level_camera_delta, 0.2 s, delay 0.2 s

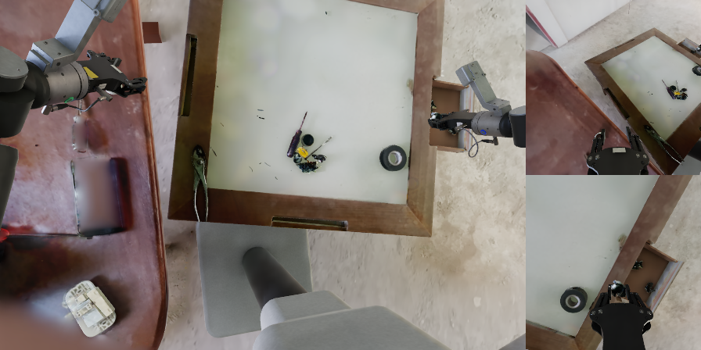R 637 767 202, -1 97 25, 93 -9 37, 31. L -150 601 221, 32 85 41, 78 1 -62, 50. Camera 849, 17 98 5, 99 -17 0

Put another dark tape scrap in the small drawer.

R604510469502528495495 L500500500500500500499
